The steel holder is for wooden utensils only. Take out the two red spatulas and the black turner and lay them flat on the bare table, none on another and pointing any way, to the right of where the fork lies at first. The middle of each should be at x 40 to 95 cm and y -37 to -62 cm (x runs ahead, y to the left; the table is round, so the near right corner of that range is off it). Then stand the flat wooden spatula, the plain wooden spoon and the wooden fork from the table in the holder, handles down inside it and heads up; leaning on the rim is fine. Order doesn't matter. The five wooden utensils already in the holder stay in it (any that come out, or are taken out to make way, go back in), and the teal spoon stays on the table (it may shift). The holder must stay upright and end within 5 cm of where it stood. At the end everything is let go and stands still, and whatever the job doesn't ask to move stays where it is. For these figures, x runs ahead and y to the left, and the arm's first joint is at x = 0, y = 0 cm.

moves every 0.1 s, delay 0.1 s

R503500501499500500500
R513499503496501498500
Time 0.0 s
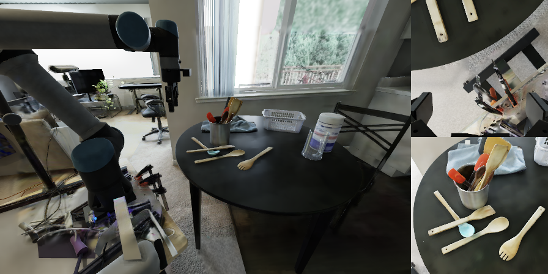C527 R464548409496600498500498400085

R527499508491502496500
R545500516485503493500
R562502528480505488500
R578505543477506483500
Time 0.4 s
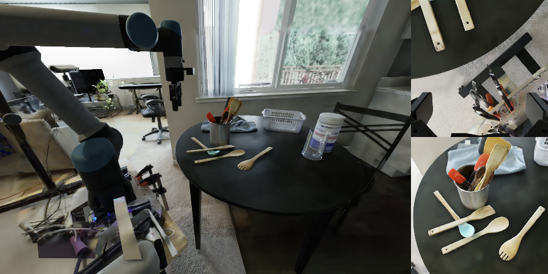C527 R470548411499600492499492400085

R588511562475506477500
R593517583475507472500
R571516571481505477500
R567522587483504473500
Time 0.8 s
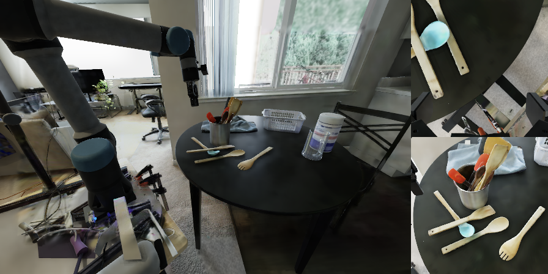C527 R490550423514595471491473404085

R560528602485503469500
R554535619487503464500
R539530598490502471500
R528535604493501470500
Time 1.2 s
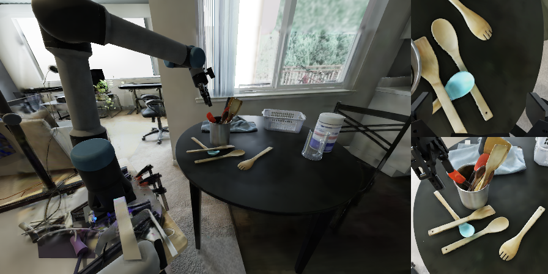C527 R506555446535584458480463409085

R516537604496500470500
R508539604498499470500
R501537595499498473500
R497530574500498478500
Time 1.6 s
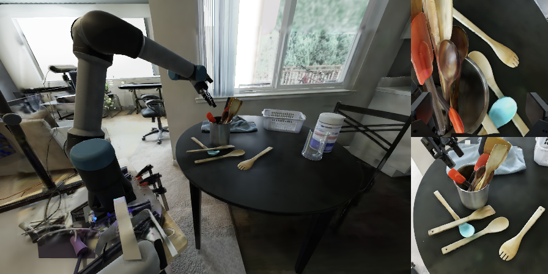C527 R512564470554571454470465411085

R495521549500498486500
R496514529500499492500
R497508515500499496500
R499505507
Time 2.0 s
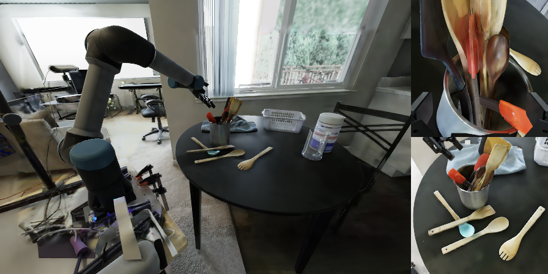C527 R511569485564562455467470411085

R499503503
R500503501
R500502500
hold
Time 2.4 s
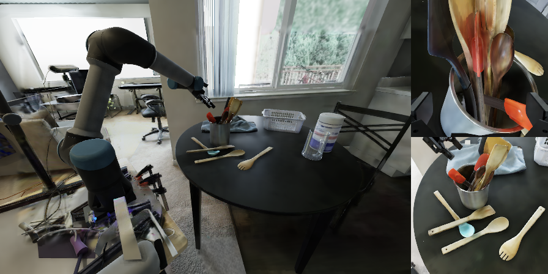C527 R511570486565562456467470410085

hold
hold
hold
R505502497500500500460
R510504495500501500460
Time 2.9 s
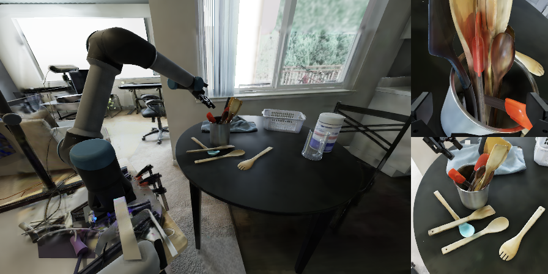C527 R511570486565561456467470410085

R515505493500501500460
R519507491
R520507490500500500460
R520507490500500500465
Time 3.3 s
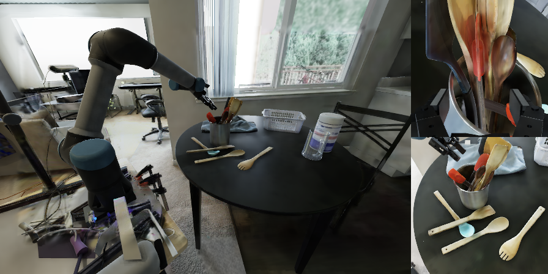C527 R514571485565562455467470411050

R519507490500500500475
R517506492500500500475
R515506492500500500489
R513507493
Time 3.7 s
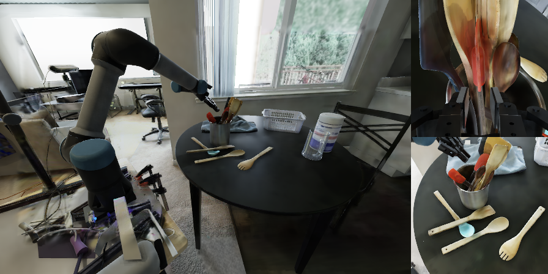C527 R518573483565561455467470410021

R511507493
R510507493
R509507494
R509507494
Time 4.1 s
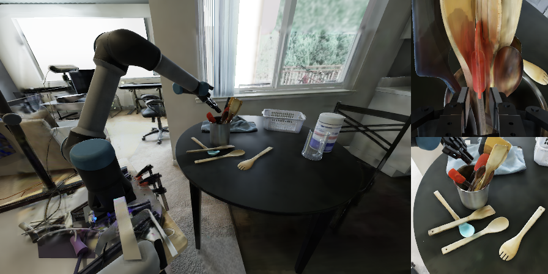C527 R521574481565561456467470410020

R508506495
R507506495
R506505495
R506505496
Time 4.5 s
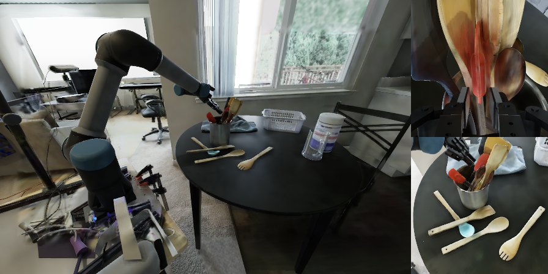C527 R522576480565561455467470410020

R505504496
R505504497
R504504497
R504504497
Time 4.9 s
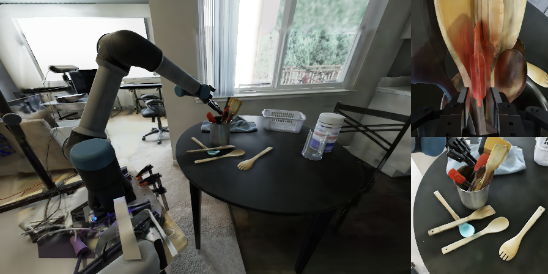C527 R524576479565561455467470410020

R504503497
R504503497
R504503497
R504503497
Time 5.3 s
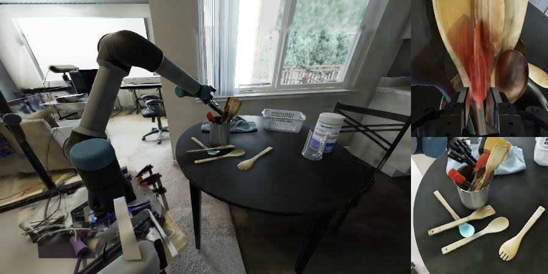C527 R524577479565561455467470410020

R504503497
R503503497
R503503498
R503503498500501500480
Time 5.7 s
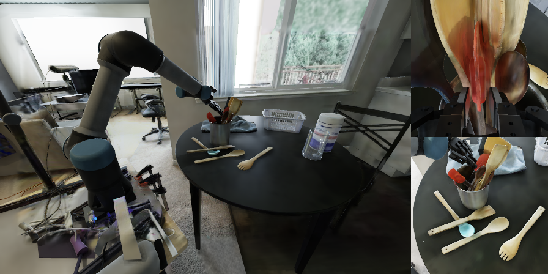C527 R525578478565561455467470410020

R503503498500501500480
R503503498500501500480
R502502498
R502501499500500500494
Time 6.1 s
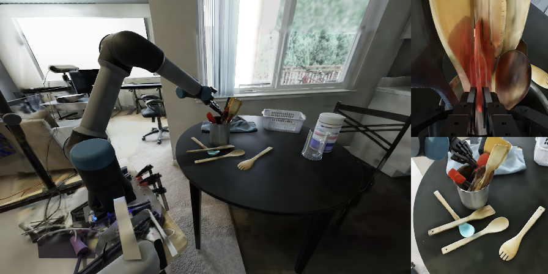C527 R525578478565561455466470411004

hold
hold
hold
R501487502500499497499
